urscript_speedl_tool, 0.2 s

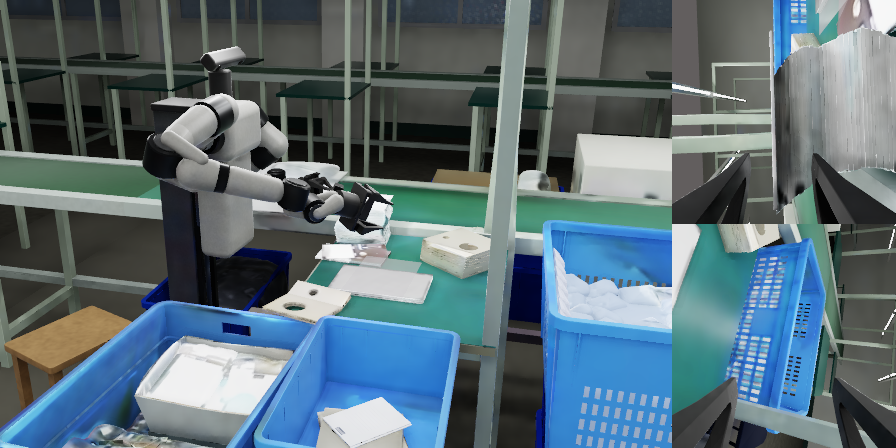R 112 550 1572, 82 38 43, 37 -92 9, 59. L -16 686 2141, 76 7 -64, -6 100 4, 39. Camera 812, 0 34 94, 100 0 0

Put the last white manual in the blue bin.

speedl(in_tool([0.003, 0.011, 0.018, -0.03, 0.08, 0.06]), a=5) # right
rq_move(134) # right
speedl(in_tool([-0.003, -0.002, -0.001, 0.05, 0.00, -0.02]), a=5) # left
rq_move(255) # left
